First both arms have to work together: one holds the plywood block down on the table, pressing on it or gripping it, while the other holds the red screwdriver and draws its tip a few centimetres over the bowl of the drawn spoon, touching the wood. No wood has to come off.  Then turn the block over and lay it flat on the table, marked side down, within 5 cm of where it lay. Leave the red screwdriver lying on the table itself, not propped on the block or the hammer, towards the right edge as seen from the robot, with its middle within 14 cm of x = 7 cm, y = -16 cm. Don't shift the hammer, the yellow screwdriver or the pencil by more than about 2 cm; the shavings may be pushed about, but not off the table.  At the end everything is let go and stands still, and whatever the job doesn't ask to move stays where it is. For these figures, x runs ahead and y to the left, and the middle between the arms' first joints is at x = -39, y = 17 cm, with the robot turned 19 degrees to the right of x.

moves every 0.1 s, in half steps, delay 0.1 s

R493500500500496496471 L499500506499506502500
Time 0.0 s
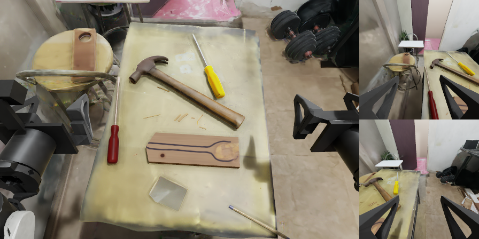C564 R566587304496532595600502503090e565580144 L449586303501532595600498500089e454580144

R483502501501490494471 L495502511496510502500
R468502502502480485483 L487504525494520506500
R456504503502472478500 L483502539495530509500
R449504504501468475500 L478502548493536512500
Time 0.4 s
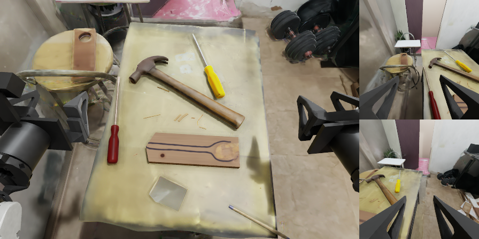C564 R562587304490532594599495512059e571580145 L449586306510534593599499489089e447581147

R453504504502468473500 L474500550492536514500
R452502506504468474500 L478500548493534512500
R471502506502480485500 L485500533495524509500
R471500506502480485500 L482502533495524509500
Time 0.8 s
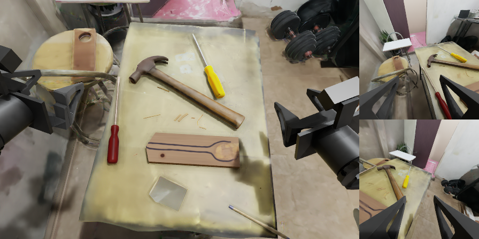C564 R552588304476535591592478533060e586579149 L445586314529540587594505466089e426582160

R460502504503474480500 L490504536492532509500
R447504503503466476500 L490508539490538513500
R455502508503468472500 L483496543492536514500
R455500508503468472500 L486496543493536512500
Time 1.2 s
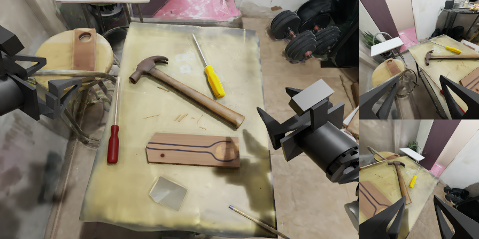C564 R544589304465538586580466548060e597578155 L444587320545548575583508445089e409578172

R453500509504468474500 L495498539493538512500
R455502508504468474500 L497500536493536512500
R455502508502468473500 L501496533493536512500
R454500510502468473500 L504494533493536512500
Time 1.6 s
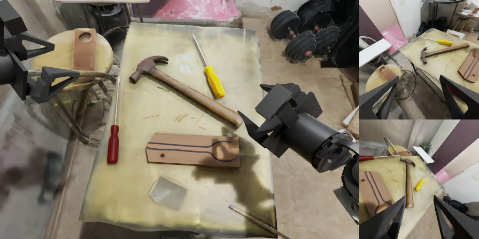C564 R532590304452545575556450566060e610576169 L446588327562557555561509422089e393569191

R458498512504468474500 L506494532494536513500
R458498512504470474500 L506492532495534511500
R458498512504470474500 L513492529494536510500
R454498510504468474500 L513494524494532510500
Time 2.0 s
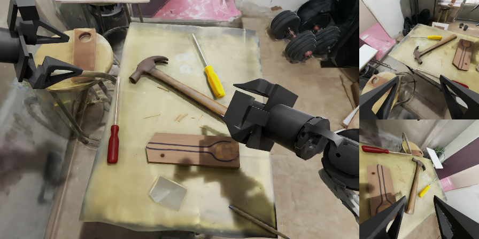C564 R522592304445554564530442575060e617574183 L449588330569564534538507408089e387563206

R476494513505482484500 L508492521498522508500
R477496514505482484500 L511490523498524508500
R464504506504474479500 L516498519494532510500
R448510497501466475500 L525502520491538511500
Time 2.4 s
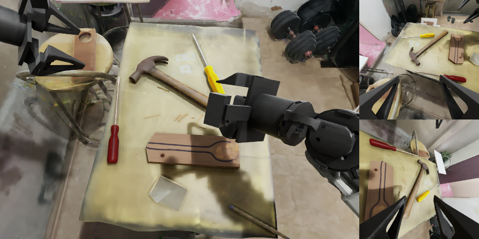C564 R515594303444562554508439579060e620572196 L452589332569570516519505402089e387558219

R453496511507468476500 L526490530494538510500
R455494512507468476500 L522488530495530509500
R454500507503468476500 L516488524497524505500e518478563
R454504502503468476500 L509494515499512502500
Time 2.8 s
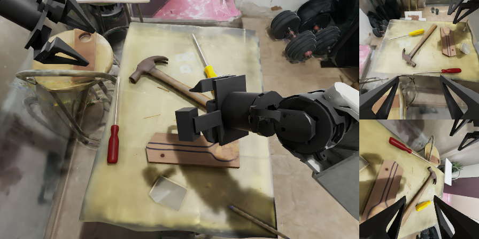C564 R508595303444570544483438576060e619571208 L456588336567574500498501400089e390555231

R452500506505470477500 L502496508
R449500504506468475500 L499506497
R448502501505468477500 L499506497
R448502501505468477500 L499506497e488490500
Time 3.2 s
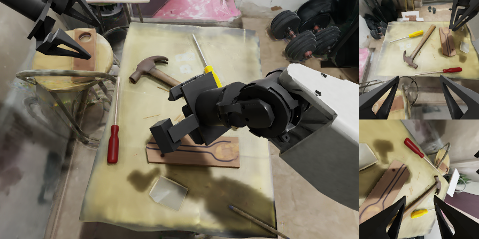C564 R499598302449579533455443569060e615569222 L458587338567574498495502400089e391553235

R450506498503468476500 L499504497e486486501
R448508497503468476500 L496502500
R448506497505468477500 L497496505
R449506495505468477500 L501496503
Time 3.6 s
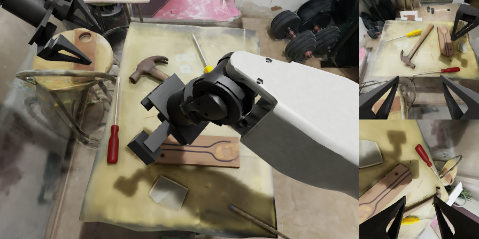C564 R491602300458587524432452555060e607568234 L457588336567574496494499400089e390553235

R449508495503466476500
R448508494503466476500
R447508496504468474500
R446506493505468477500
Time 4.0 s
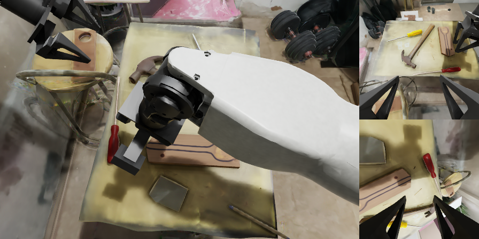C564 R483605297470594516414466537060e597566244 L457588336567574496495500400089e389552235

R446508493505466477500 Le489488503
R449508492503466476500 Le489486503
R452508494503470476500 L496498502
R462500498504482486500 L498496503
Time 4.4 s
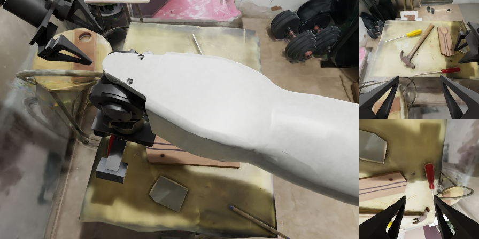C564 R473609294485598512402484513060e585563254 L457588336567574496495500400089e388551235

R469500497502484489500e465474537
R477506495501484487500e471470541 L501504498
R479502504503484488500
R477494507502488492500
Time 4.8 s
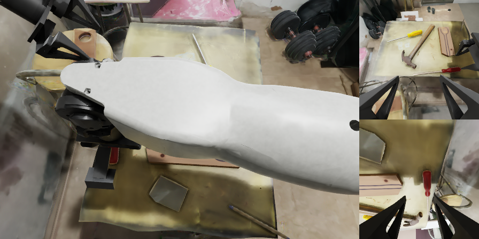C564 R469612293492599512400492503060e578560260 L457588336567574496494500400089e388551235

R480498497500488493500
R483502494501488491500e478476529
R483504494501490491500e479472531
R483498501502490492500
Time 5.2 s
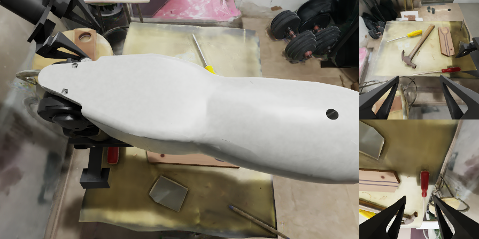C564 R467613292497599511400497496060e575558263 L457588336567574496494500400089e388550235

R482492506502494497500 Le492490502
R488496500 Le492490502
R495500497e495488511 L497498501
Re497488512 L499496502
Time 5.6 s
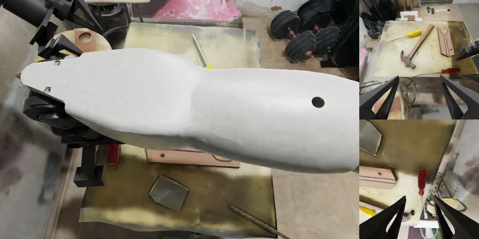C564 R464612293498599512400499493060e572555266 L457588336567574496495500400089e387549235

R499496502 L501502498
R497494505
R496496502
hold
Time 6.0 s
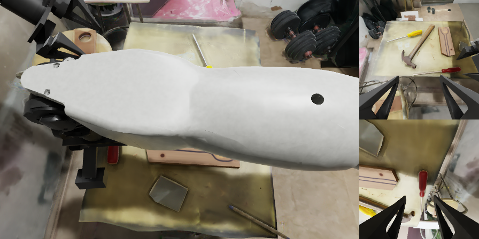C564 R465612293499599512400500493060e572554267 L457588336567574496495500400089e387549235

hold
hold
hold
hold
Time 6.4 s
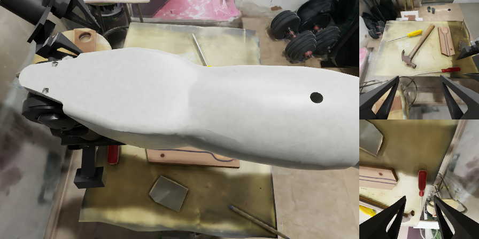C564 R464612293499599512400500493060e571554267 L457588336567574496495500400089e387549235

hold
R495520504500500500489
R489542507500502500489
R488554509500504500494
R488554509
R493550503e485508493
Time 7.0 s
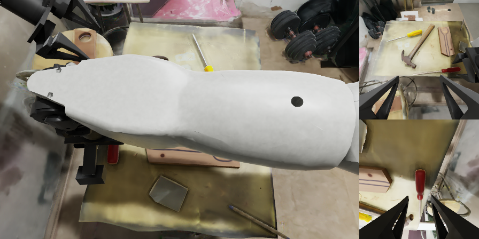C564 R462618295499599512400499495048e569555266 L457588336567574496495500400089e387549235

R499544502e490508494
R501528503
R500518504
R500510500500498500460
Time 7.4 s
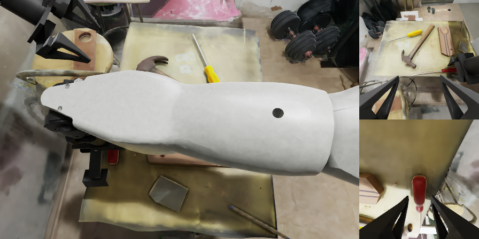C564 R462626296499599512400500495048e567556265 L457588336567574496495500400089e387549235

R498504499500498500460
R498502499501500498467
R498502499501500498477
R498502499500500500477
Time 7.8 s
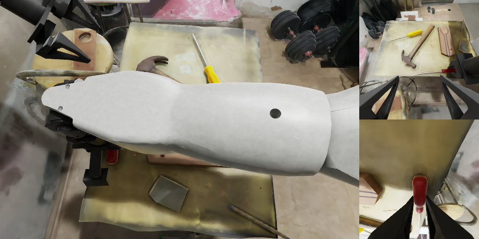C564 R462627296499599512400500495025e567556265 L457588336567574496495500400089e387549235

R501502498500498500477
R502490497
R500476496
R506452490 L507504493
R512432484 L513508487501500503500
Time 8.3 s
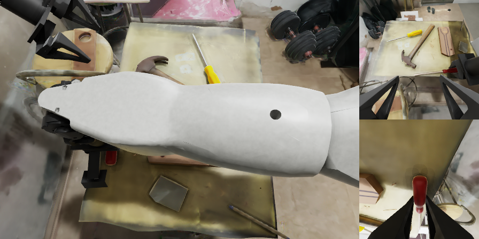C564 R462624294500599512400501494025e568556265 L457588337567574497495500400089e387549235

R511448490 L511510486
R525458490497500501490 L521520469500500504500
R543460475494498499490 L533530454499500506500
R547468477494498499490e546474516 L530530455499502506500
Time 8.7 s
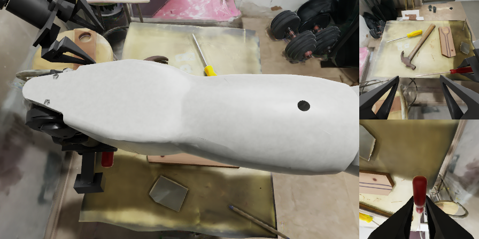C564 R464615290499599510400500493025e572555266 L460589334566576498496501400089e386550234

R550478479494498499490e550470519 L528530458
R557478479494498499490 L529526459500500504500
R564478469492498498490 L535528454500500507500
R546490479495500497490 L521518469
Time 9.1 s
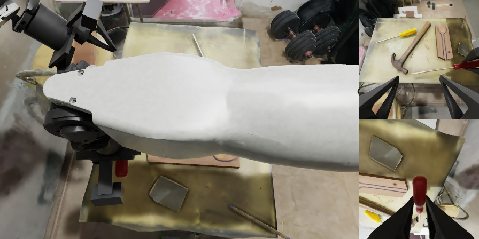C564 R475610283500600504400500490025e583551268 L468595325562578498495501400089e385552229

R546494479494498499490e542480504 L523520467498500503500
R550490467491496499490e552476503 L526524465499500506500
R565484462491496499490 L530528458500500507500
R552488485 L525520466
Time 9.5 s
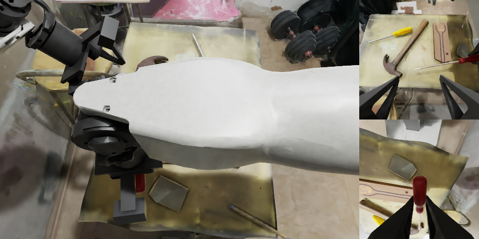C564 R484608276500600499401500488025e592548267 L473599318559580498496501400089e385554226

R551492482495500497490 L524522465
R555488468492496498490 L527524463500500504500
R562486456489494498490e560478490 L533526457500500507500
R551492475492498498490e545478495 L528518466
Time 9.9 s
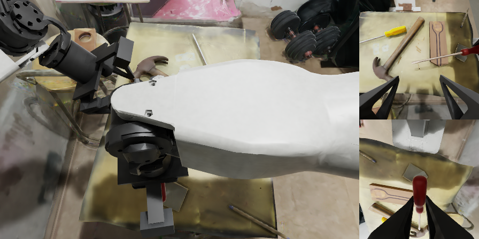C564 R493606271500600495401500486025e600546265 L476602313557582498496501400089e385555223

R552492480494498499490 L527520467500500504500
R555486475494496499490 L529522464
R563484461491496499490 L533524457500500504500
R548492475494498499490 L527520463
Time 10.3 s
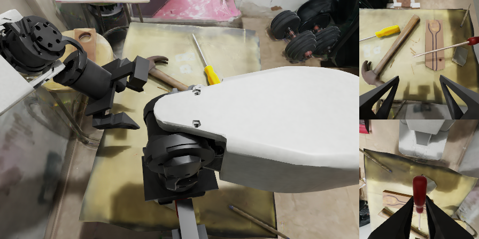C564 R505605264502599489401500484025e611543262 L482607305554584499496501400089e386557220

R550492476492498498490 L528520466500502504500
R554488465492496498490 L530520467
R564486457489496498490 L537524459501500505500
R549494474492498498490 L528518466
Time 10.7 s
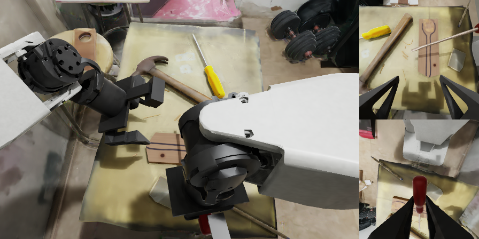C564 R513603259503599485402500481025e618540258 L487610300552585499496501400089e387559218

R548494475494498499490 L522514471
R545490472494496499490 L514508485
R549488469492498498490 L510508487501500503500
R544492478494498499490 L510508487
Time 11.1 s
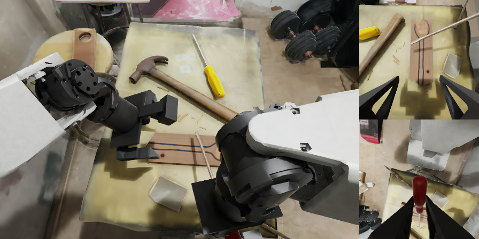C564 R522601253504598480402500479025e627537254 L491614294551586498496500400089e389561217

R535494481 L511506490
R527494483496498500490 L509504494
R520496486 L504502498
R518496490e513502482
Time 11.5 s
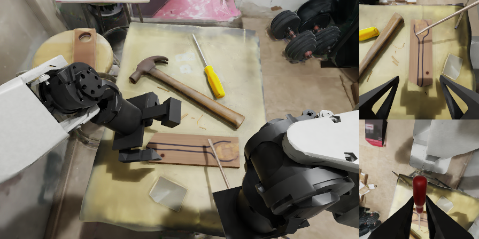C564 R528601250506597478402501478025e632535250 L492614294550586498496501400089e389562216

R515496491498500499490e513504482
R514498488497500498490
R515498491
R515496491497498501490
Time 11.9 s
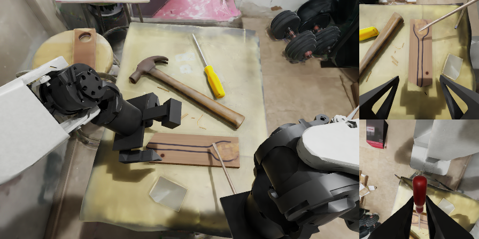C564 R530600248505597477402500478025e634535247 L492614293550586498496501400089e389562216

R511496493
R507498497
hold
hold
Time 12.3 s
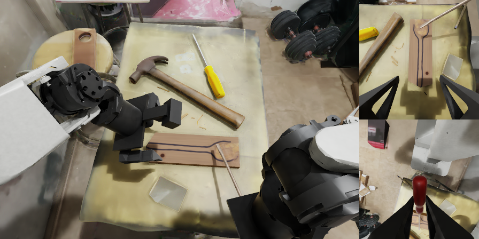C564 R533600247506597476403500478025e636534246 L492614293550586498496501400089e389562216

hold
R502502497 L511516497
R501504498 L522532495
R499512497 L533544492
R499518497 L534552490
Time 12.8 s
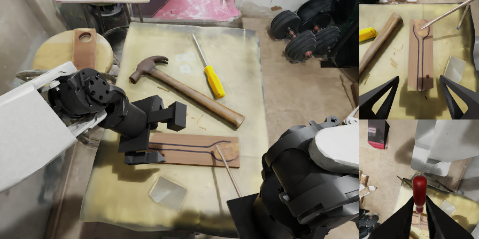C564 R533600247506597476403500477025e636534246 L495618293550587499496501400089e391564216

R499520495 L528544496
R499520497 L522534499
R498514499 L513522501
R497508501 L508516502
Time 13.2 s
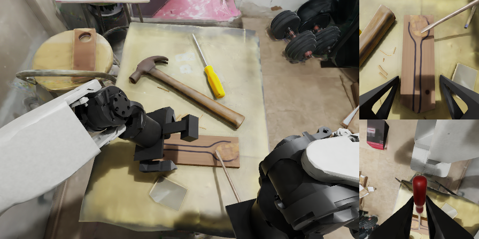C564 R533603245506597475403500477025e636535245 L500626291550586498495501400089e396567216

R497504501e495512492 L503508502500502500460
Re497512493 L499504502500502500460
L500502500500500500460
L498502499499500502460
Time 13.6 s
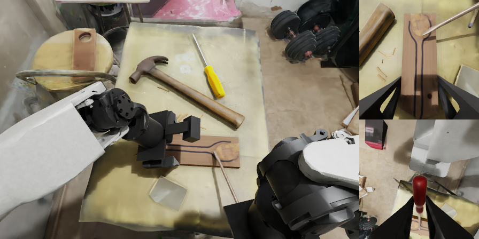C564 R532604245505597475403499478025e636537244 L501627292550586499495501400073e397568216

L498502499499500502460
L499500502500500500460
R501504503 L498504499
R500506500 L498506499
R501512498 L500506500
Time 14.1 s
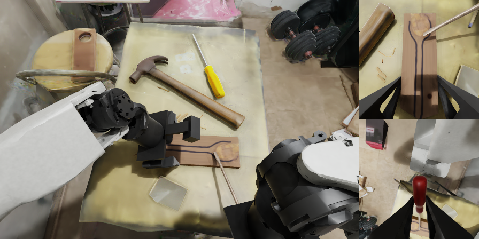C564 R532605245505597475403499477025e636537244 L501627292550586498495501400073e397568216

R499518497 L500504500
R501520494
R503520495
R510514495
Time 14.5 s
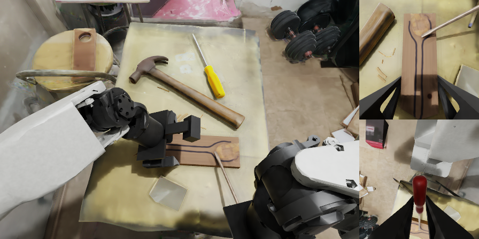C564 R533608246506597476403500477025e636538242 L501627292550586498495501400073e398568216

R518512494e513508475
R523508493e518504471
R528510489
R530508490
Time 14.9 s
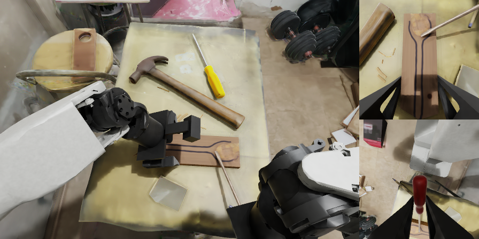C564 R534609245505597476403499477025e637539240 L501627292550586498495501400073e398568216

R526506495
R528506496
R524504496
R519504495
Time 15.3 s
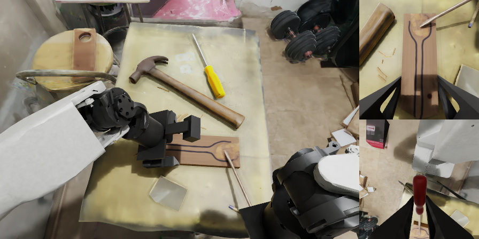C564 R540610245506597476403500477025e641537237 L501627292550586498495501400073e398568216

R515504495e510502480
R515504495e510504480
R518504490
R519504493
